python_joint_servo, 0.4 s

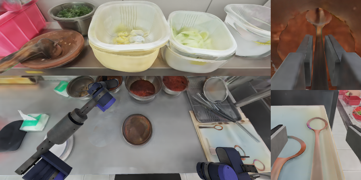R joints 98 -94 -112 -97 -76 130 88, 239 -445 74, 1 -94 -34, -100 -1 -1, 64. L joints 48 80 -56 -77 0 81 -58, 716 298 108, 65 7 -75, 19 -98 7, 13. Camera 299 115 665, 54 -1 -84, -1 -100 1
right.servo_j([1.711, -1.649, -1.959, -1.687, -1.323, 2.270, 1.532])
right.gripper.move(0.064)
left.servo_j([0.838, 1.389, -0.980, -1.351, 0.007, 1.412, -1.012])
left.gripper.move(0.013)

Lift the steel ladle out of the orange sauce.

left.servo_j([0.877, 1.377, -0.956, -1.431, 0.095, 1.404, -1.051])
left.gripper.move(0.000)
